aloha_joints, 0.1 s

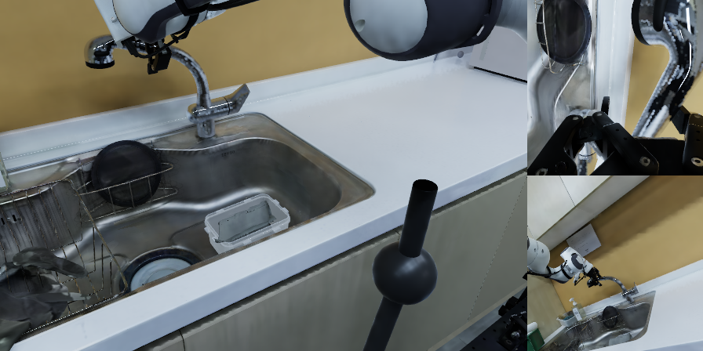R joints 31 43 -24 -70 8 148 101, 867 199 510, 62 0 -78, 78 3 62, 69. Camera -5 475 759, 71 -47 -53, -55 -83 0
[0.538, 0.750, -0.419, -1.230, 0.137, 2.577, 1.768, 0.79]

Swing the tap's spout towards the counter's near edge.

[0.515, 0.807, -0.407, -1.127, 0.147, 2.550, 1.768, 0.78]
